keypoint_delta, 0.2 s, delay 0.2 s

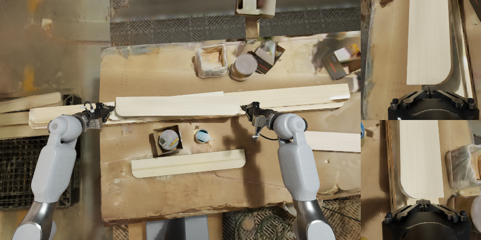R 299 941 207, -30 85 44, 2 -46 89, 0. L -328 940 204, 29 85 45, 3 46 -89, 0. Camera 1088, 0 99 14, 100 0 0

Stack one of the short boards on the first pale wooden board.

R479480498491496499490496499 L522481496512497498512497498
